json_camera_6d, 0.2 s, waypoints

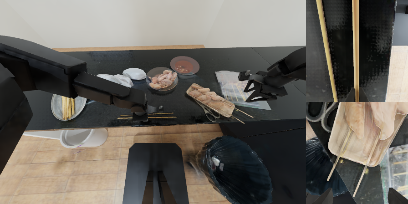R 432 -30 388, 1 49 87, 34 -82 46, 55. L -57 83 468, 0 53 85, 1 85 -53, 3. Base. Camera 478, 0 -50 -87
{"right": {"position": [0.432, -0.030, 0.388], "rotation": [-0.942, -0.287, 0.175, 0.336, -0.824, 0.456], "gripper": 0.055}, "left": {"position": [-0.057, 0.083, 0.468], "rotation": [1.000, -0.012, 0.002, 0.012, 0.851, -0.526], "gripper": 0.003}, "base": [0.000, 0.000, 0.000]}

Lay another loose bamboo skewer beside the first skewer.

{"right": {"position": [0.432, -0.030, 0.388], "rotation": [-0.942, -0.286, 0.175, 0.335, -0.824, 0.456], "gripper": 0.055}, "left": {"position": [-0.058, 0.082, 0.474], "rotation": [1.000, -0.016, 0.007, 0.017, 0.854, -0.520], "gripper": 0.000}, "base": [0.000, 0.000, 0.001]}
